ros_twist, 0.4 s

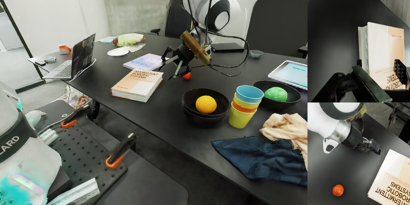R 552 59 114, -47 50 -72, -21 73 65, 56. Camera 57 -314 405, 60 54 -59, 65 -76 -2

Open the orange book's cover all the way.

twist: {linear: {x: 0.001, y: 0.058, z: -0.085}, angular: {x: 0.23, y: 0.10, z: 0.08}}
gripper: {position: 0.056}
